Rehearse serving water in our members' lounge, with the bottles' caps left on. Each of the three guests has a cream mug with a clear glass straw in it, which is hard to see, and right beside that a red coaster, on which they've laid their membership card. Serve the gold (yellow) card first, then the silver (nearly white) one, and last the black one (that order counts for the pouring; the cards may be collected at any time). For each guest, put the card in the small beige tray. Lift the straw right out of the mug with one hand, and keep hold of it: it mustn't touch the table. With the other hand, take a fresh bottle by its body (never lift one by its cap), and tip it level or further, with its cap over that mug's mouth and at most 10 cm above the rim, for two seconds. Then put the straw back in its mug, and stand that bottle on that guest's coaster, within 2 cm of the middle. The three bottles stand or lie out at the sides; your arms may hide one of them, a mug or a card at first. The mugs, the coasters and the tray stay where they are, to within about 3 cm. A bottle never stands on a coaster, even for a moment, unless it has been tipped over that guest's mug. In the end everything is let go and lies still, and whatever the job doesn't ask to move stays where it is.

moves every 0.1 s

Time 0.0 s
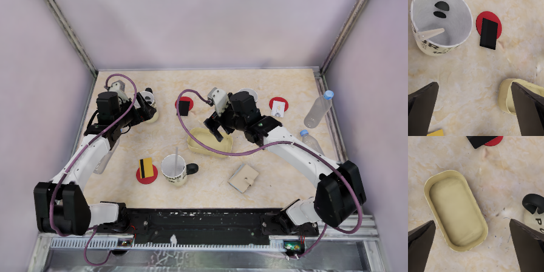C561 R505695372442557558563488576090 L437698386525553581590456501089

R528511511490511498480 L495522480485499506480
R555523521480522495480 L491544460471498511480
R580530531473532495485 L486558442459498517485
R589529536471537495500 L484560433454499520500
R584524532473536497500 L484550437456500520500
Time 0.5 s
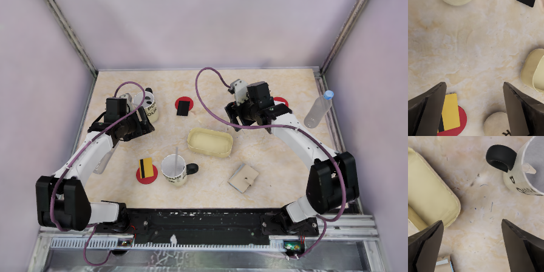C561 R526704381460572557581499559070 L436712373517577561594468514070

R578522530475534498500 L484542442459500520500
R576522529477534499500 L486533453466500517500
R576524528478534498500 L488526462472501514500
R574526530479535498500 L490516473480501510500
R571528531481535497500 L493509482486500508500
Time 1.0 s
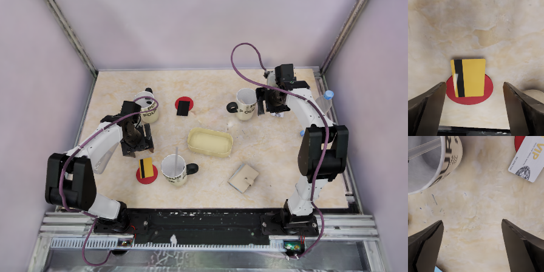C561 R561716396488589544599508512070 L432728356501598522597494522069

R559532534484533495500 L495503489491500506500
R549534534486532494500 L497500493493500505500
R531528530490525494500 L497499496495500504500
R519521525493520495500 L498498497496500503500
R511510515496514496500 L498496499497500502500
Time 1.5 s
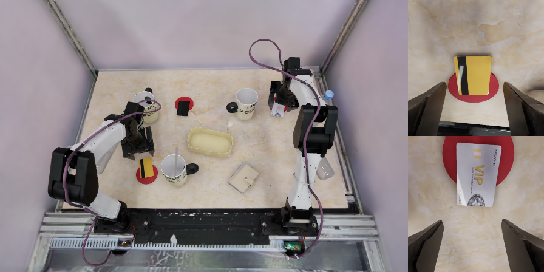C561 R577731409505595531598502479070 L431730354498599517598499521069

R508502512498510497500 L499494500
R505498507500506498500 L499494501
R504497506500504499500 L499494501
R503497502 L498495500
R503497502 L498495499
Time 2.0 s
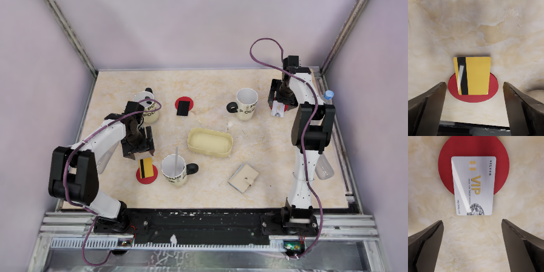C561 R578731411507595531597501474070 L431730355498599516598499521069

R502497501 L498495499
R502497501 L498496499
R502497502 L498498499
R502497502 L499499498
R502498501
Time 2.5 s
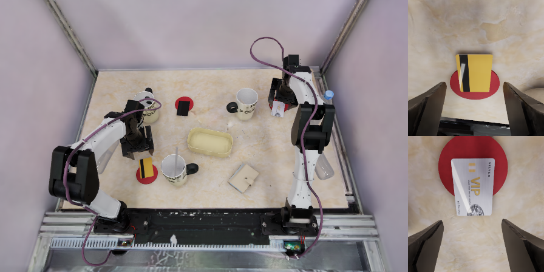C561 R578731412508595531596500473070 L431729354497599514598500521069

hold
hold
hold
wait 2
R500512505502499500500 L501514502503499499500
R500524509503498500500 L502528503504499499500
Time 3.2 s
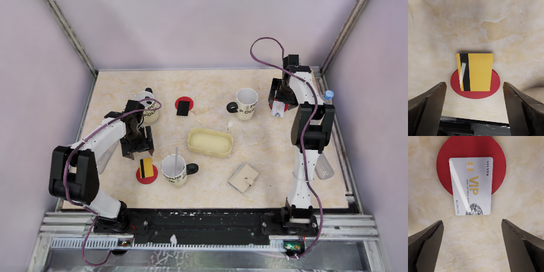C561 R578731412509595531596500473070 L431729354496599515598500521069

R500528508 L501534501503499499500
R500531503500499500500 L500535498
R499526499 L500526500
R499519499 L500520501
R499515498 L500517500501499500500
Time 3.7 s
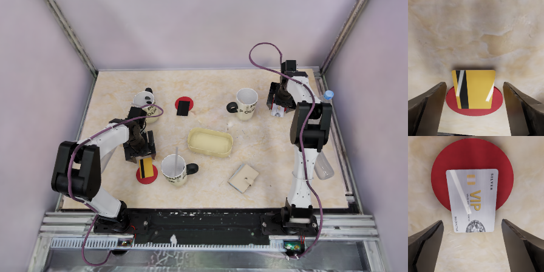C561 R578739413509595531596500473070 L431738354497599515598500521069

R499513498 L500516498
R500510498 L499514495
R500508498500499500500 L499512493
R500506498 L498509493
R499506498 L499508494
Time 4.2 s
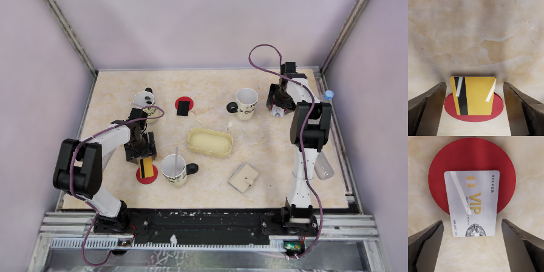C561 R578741413509595531596500473070 L431740354496599515598500521069

R500506498 L499507495
R500506498 L499507494
R500506497 L499507494
R499504497 L499505495
R499502499 L499503497
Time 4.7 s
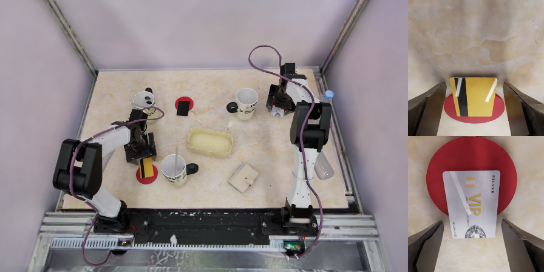C561 R578742413509595531596500473070 L431741354496599516598500522069

R499502499 L499503497
L499503497
R500502499 L499503497
R500502499 L499503497
L499503497
R499502499 L499503497
L499503497
R499502499 L499503497
L499503497
R500501499500499500475 L499503497498500500475
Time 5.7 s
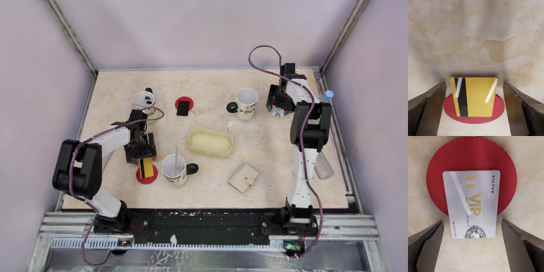C561 R578742413509595531596500473070 L431741354496599516598500522069

R500501499500499500475 L499503497498500500475
R499501499499499500481 L499503497498500500481
R499502497499500501492 L499503497498500500491
R499501497499500501492 L499503497498500500491
R499502497499500501492 L499503497498500500491
R498484494497500501490 L498485493497501501490
R498467491496500501490 L498467488495501501490
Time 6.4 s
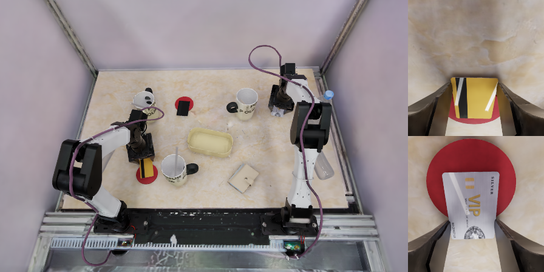C561 R578742413509595531596499473053 L431741353497599515598500522053

R499461492496500501490 L499462492496501501490
R499458498 L500458500500500500490
R499464504502500500490 L501464509505500499490
R499472504503500500490 L501473510506500499490
R499479502 L501480509505500499490
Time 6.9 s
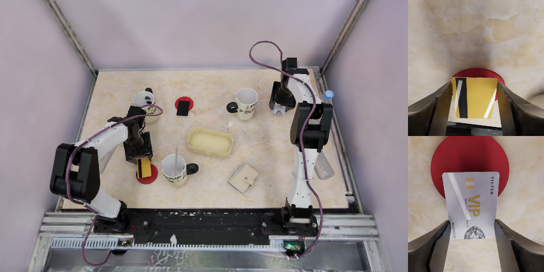C561 R578735412509596528596499473053 L431735351496599511598502522053

R500480503 L502482509505501499490
R500480503503500500490 L502482510505501499490
R500479503503500500490 L502482510505501499490
R500480503503500500490 L502482510505500499490
R500480503 L502482511506500499490
R500480504503500500490 L502483510505500499490
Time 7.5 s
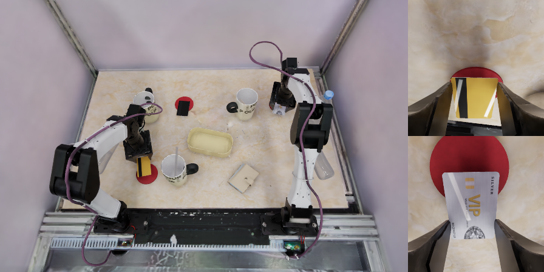C561 R578735411509596527596499473053 L431732352496599513598501522053

R500481505504500500490 L501488506504501499490
R500484504504500500490 L500495502
R500489502
R500494501 L500502498
L500502499
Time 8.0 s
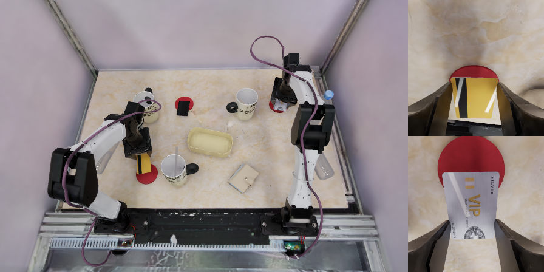C561 R578730413509595531596499473053 L431730354497599516598500522053

R500504500 L500502499
R500504500 L500502499
R500504500 L501502499
R500504500 L500502499
R500504500 L500502499
R500504500 L500502499
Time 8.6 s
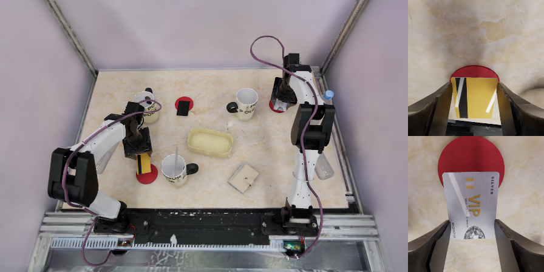C561 R578729413509595531596499473053 L431730354497599516598500521053

R499504500 L501502499
R499504500 L501502499
R500504500 L500502499
R485494477495486501490 L519495512498486502490
R471484454492472501490 L537487525497472504490
R456473431490460501490 L558480539498460505490
R444458422492452502490 L568475545500452506490
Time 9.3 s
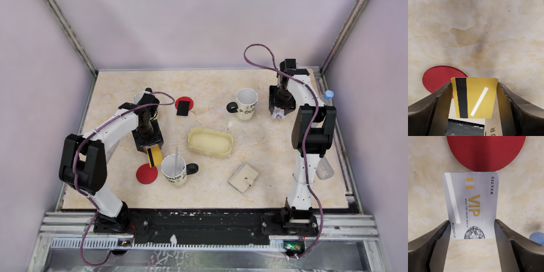C561 R574730403504597524599498489053 L441727360494599513595502533053

R439454429496451503490 L566477534499449506490
R439461435498452504490 L563480523497448506490
R442476448498458503490 L561486512496449505490
R445488457497463503490 L561489507497450505490
R455495470497472502490 L557498506499456503490
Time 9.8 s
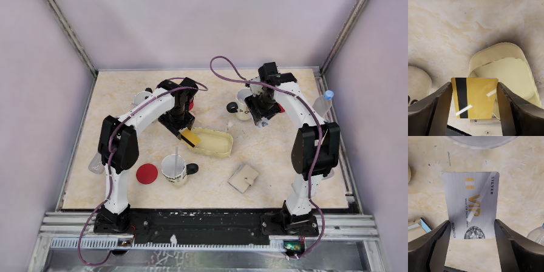C561 R548713382486596523588501547053 L476720374488599509564501577053

R465499478498479502490 L553506507501460502490
R478501484498486501490 L533521507501472501490
R485501487498491501490 L518531509502481501490
R489500490499494501490 L501533506501490501490
R491500490498495501490 L495533506501495501490
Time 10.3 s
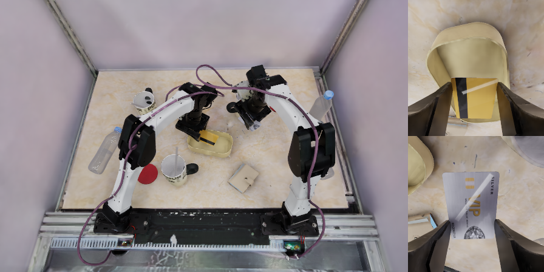C561 R540713379483596520580502560053 L488728375487599506545500589053

R494500491498497501490 L493529504501497501490
R497500492 L494522505501497501490
R498500492 L495516505501497501490
R498500492 L495512505501497501490
R498500493 L494511503500497502490
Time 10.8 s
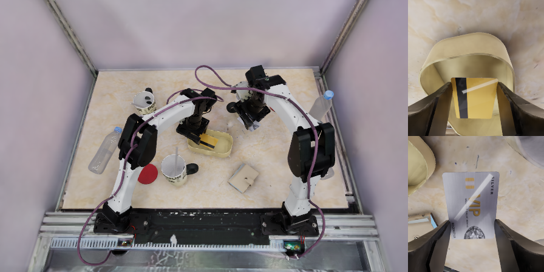C561 R540713379482596520579502561053 L488734375487599507545500589053

R498500492 L492511501499497503490
R498500493 L492509501499497503490
R499500494 L492508501499497503490
R499499496 L492508501499497503490
R499500497 L492508501499497503490
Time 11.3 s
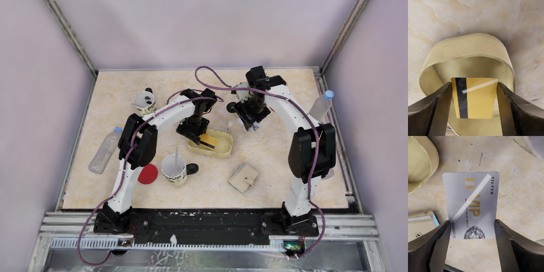C561 R540713378481596519579503561053 L488734375487599507545499589053

R499500498 L492508501499497503490
L492508501499497503490
L493506501499498502490
L496503501
L498500501
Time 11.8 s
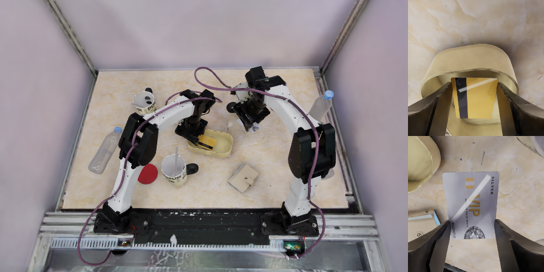C561 R539713377481597518579504562053 L486736375485599505543502590053

hold
hold
hold
L501499500500500500517
L501499500500500500517
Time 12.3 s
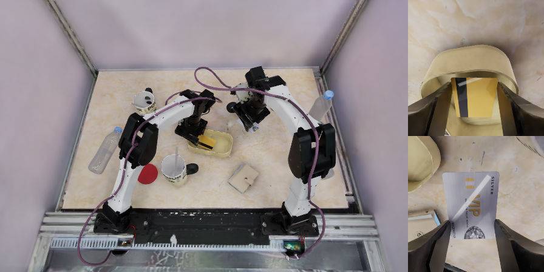C561 R539713377481597518579504562053 L486736375485599505542502591054

L501499500500500500514
hold
hold
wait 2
L497475497499502501500
L493451495498504503500
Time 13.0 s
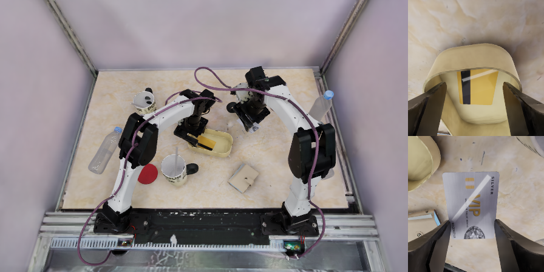C561 R539713377481597518579504562053 L486734375484599505542502591069

L490445508501515502500
L487450520504525502500
L477474534506540504500
L471492548508551506500
R470502495502485501490 L471506555509556508500
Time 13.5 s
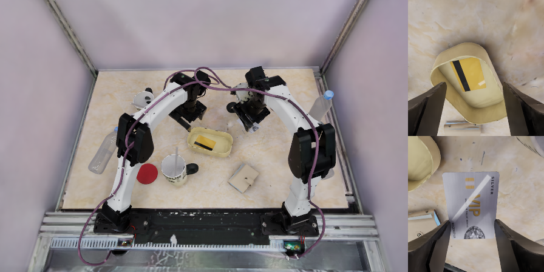C561 R539713377481597518578504562053 L481721386487598516568497573069

R441505489503469502490 L476513561511558507500
R413511483505456503490 L482511561513558506500
R400516482506449505490 L485507562515558505500
R412528491506456505490 L487503560516554504500
R427536498506464505490 L490502558515550503500
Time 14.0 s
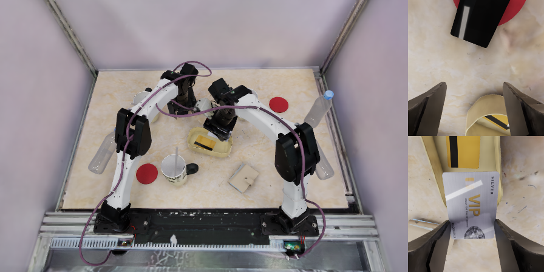C561 R508717368471595510537502593053 L471728403493595530598500522069

R456542506505478504490 L494500547513541501500
R475544511504489503490 L499499538511532500500
R492542511502497502490 L503496528509524499500
R501542507499500500490 L505495522508518498500
R503537504 L506495518506513498500
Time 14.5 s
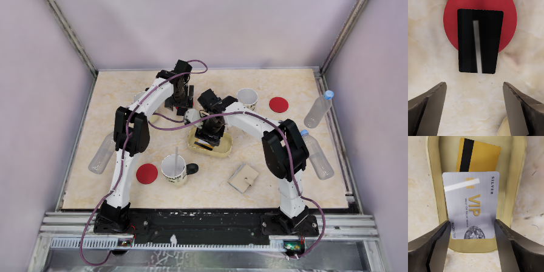C561 R501728369468594509525499597053 L468731411500593536600503492069

R502532503 L505494516506509497500
R501527502 L505494514505506497500
R501524502498500499490 L506493512505503496500
R502522501497500499490 L506493511505503496500
R503521499496500498490 L507492511505503496500
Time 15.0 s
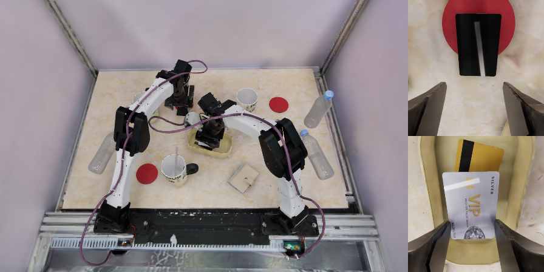C561 R501732369468594509525499597053 L468731412501593536599503489069

R504519499497500498490 L506493510505503496500
R504517499497500499490 L505493509504502497500
R504516499497500499490 L504493509504502497500
R504516499497500499490 L504494508503502497500
R503516499497500499490 L503494507503502497500
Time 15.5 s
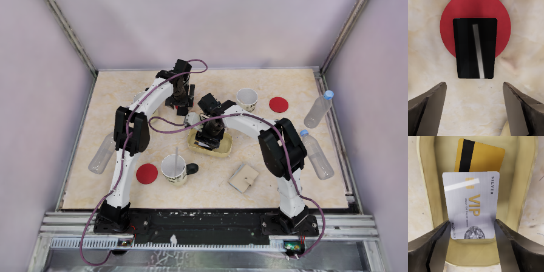C561 R501733369468594509525499597053 L468731413503593538599502488069

R503515499497501499490 L503494506503501498500
R503514499497501499490 L502495504
R503510499 L501496502
R501504500 L501496501
L501496500
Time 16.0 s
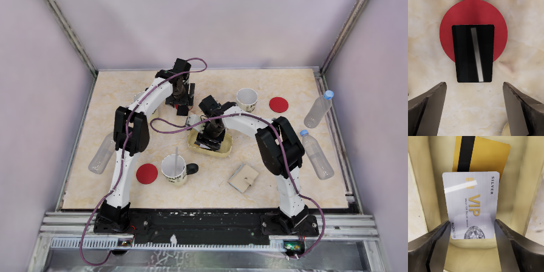C561 R502737369469595507525501597053 L469731415505592539599500487069

L500497499
L500497499
L500497499
L500497499
L500497499
L500497499
L500497499
L500497499
L500497499
R500499500500500500518 L500511503501499500500
R500499500500500500518 L501524506502497499500
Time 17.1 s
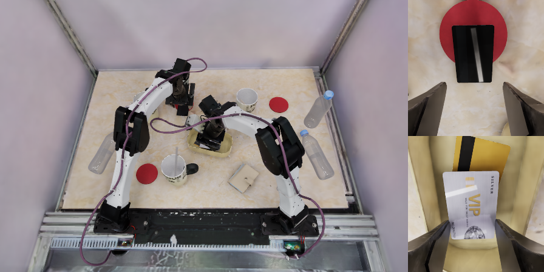C561 R502737369469595507525502597061 L469731415505592540599500487069

R501475495499501500515 L500529505
R503450489497502500500 L499531501500498500500
R494429480497508509500 L499525500
R486413473499514519500 L499520500
R479412452498521533500 L498519499499499501500
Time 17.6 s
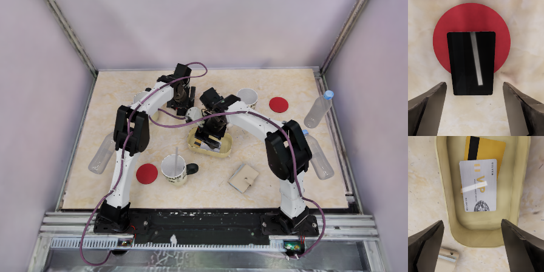C561 R501721366462592509533505594070 L469737416506591541599500487069

R473419434496525542500 L498517498
R474436424492525545500 L498514498
R472443430491524546500 L497513497498498501500
R474450446491521542500 L497514496497498501500
R478455455492519539500 L497513496497498501500
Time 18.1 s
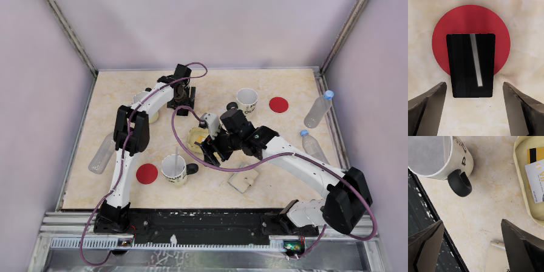C561 R496700338428567519550530581070 L470738416506591542599499487069

R482464469494514530500 L497513496497499501500
R487473477496510523500 L497514496497499501500
R490479489498507516500 L497513496497499501500
R493487493499506511500 L497513496497499501500
R496492497500504507500 L497512497497499501500
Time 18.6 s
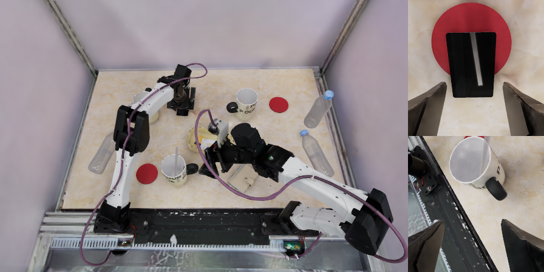C561 R493693329417551523549545575070 L469738416506591541599500487069

R497495499501503504500 L498511497
R498496502502502503500 L498510498
R498497503503502503500 L498507498
R498497503503502503500 L498503499
R498497503503502503500
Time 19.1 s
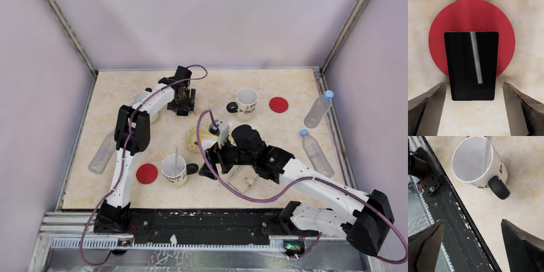C561 R493693328417550523549548573070 L469740415505592540599500488069

R498495503503502503500
R497495503504502503500
R498495503503502502500
R498497502503501501500
R499498502
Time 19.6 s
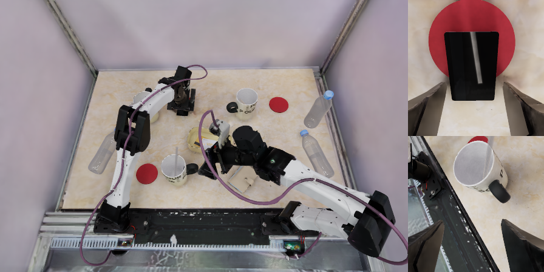C561 R493692328416548525548547574070 L469740415505592540599500488069

hold
hold
hold
hold
L499501499500500501475
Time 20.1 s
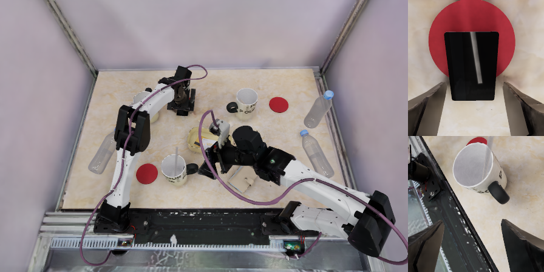C561 R492692328416547526549546574070 L469740415505592540599500488069

L499500500500500501475
L499501499500500501482
L500501499500500501492
L500501499500500501492
L500501499500500501492
L498483496498500501490
L497466493497500502490
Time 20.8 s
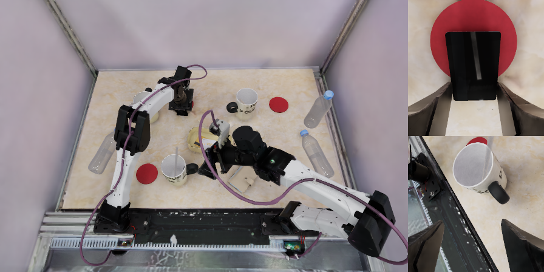C561 R492692328416547526549546574070 L468740415504592538599501489053

L499460496
L503459502502500499490
L505470504503501498490
L505482503503501497490
L506483505504501497490
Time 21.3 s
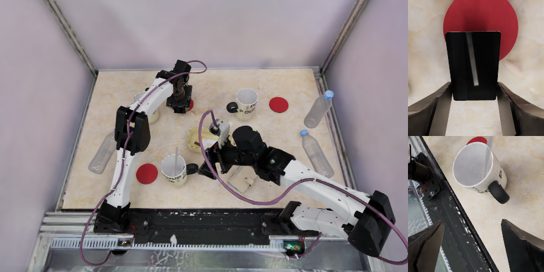C561 R493692328416548526549546574070 L467733413501593536599503489053

L507483507505501496490
L507483508505501496490
L507483507505501496490
L507483508505501496490
L507483508505501496490
L507483507505501496490
L507483507505501496490
L507485506504501497490
L506485506504500497490
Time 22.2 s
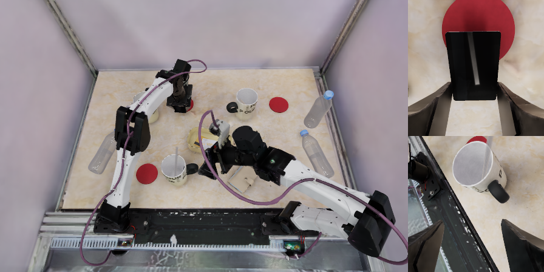C561 R493692328416548526549546574070 L468732414502593537599502489053

L504486505504500498490
L503492502
L501495500
L501499499
L500502498
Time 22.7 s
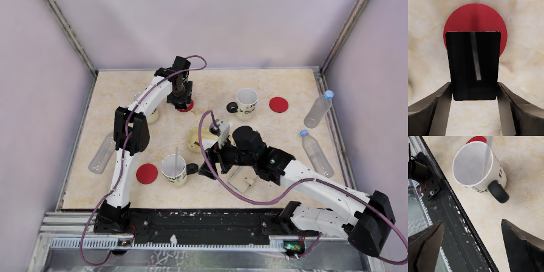C561 R493692328416548526549546574070 L469728416504591540599500489053

L500503498
L500503498
L500503497
L500503498
L500503498
L500503498
L500503498
L500503498
L499502499
L499502499
hold
